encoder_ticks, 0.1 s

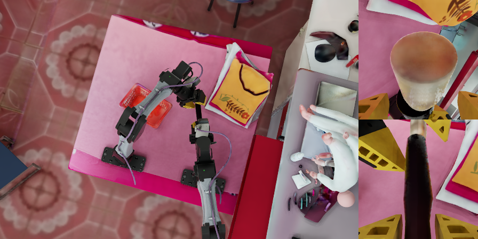R joints 21 26 19 -20 2 1, 231 -105 149, 84 30 -46, 33 -94 0, 23. L joints -23 110 89 -60 49 -37, 311 -76 155, -18 -74 -65, 25 -67 70, 54. Camera -100 -104 1957, 18 5 -98, 27 -96 0
2292,2341,2259,1822,2069,2059,23,1792,3295,3062,1370,2607,1629,54

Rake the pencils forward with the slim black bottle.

2284,2336,2262,1822,2057,2053,0,1820,3295,3097,1242,2605,1707,55
